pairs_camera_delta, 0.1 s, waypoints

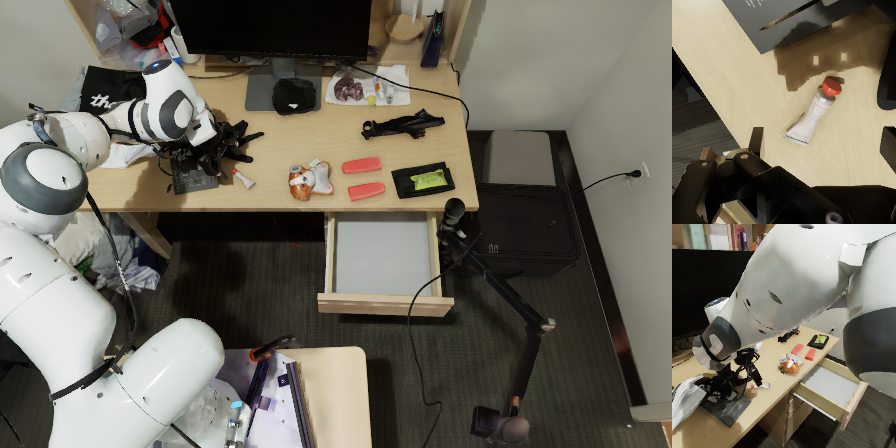R -295 -165 1223, 29 53 80, 33 -84 44, 85. Camera 1080, 0 -45 -89

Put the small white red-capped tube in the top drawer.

position x=+9 y=+13 z=+23 rotation rx=+0.3 ry=+0.0 rz=-0.3 grip=-39
